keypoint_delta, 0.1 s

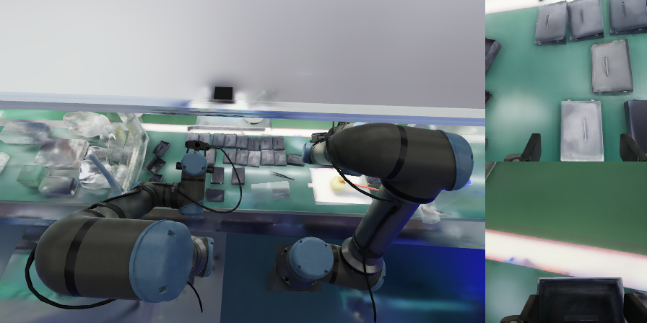R 370 966 680, -18 83 53, 98 8 20, 77. L -185 939 497, -14 89 43, 98 18 -3, 75. Camera 1023, 1 87 49, 100 -1 0

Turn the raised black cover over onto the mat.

R488497490490489496468515476 L500500500496499500504501500
